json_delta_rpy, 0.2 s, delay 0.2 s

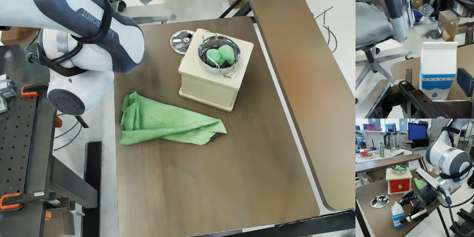R 505 322 54, 23 88 -42, 97 -25 0, 65. Camera 613 -237 624, 3 46 -89, 100 -6 0

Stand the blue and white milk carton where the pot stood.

{"arm": {"position": {"x": -5.8, "y": -19.3, "z": 11.9}, "grip": 0.75}}
